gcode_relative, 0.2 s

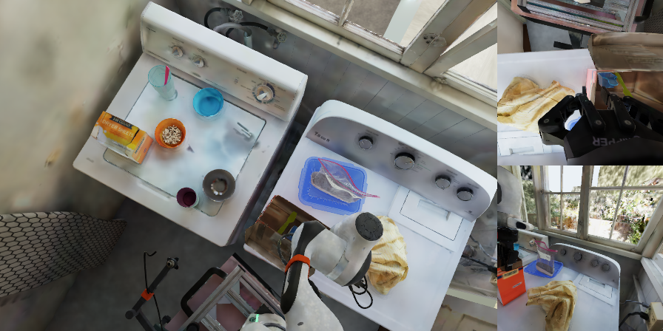R 89 -327 207, -4 19 -98, 98 21 0, 36. Camera 279 -180 1375, 14 -14 -98, -71 -71 0

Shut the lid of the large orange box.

G91 G1 X-0.4 Y-0.2 Z19.0 A0.1 B-0.3 C-0.1 S35.5
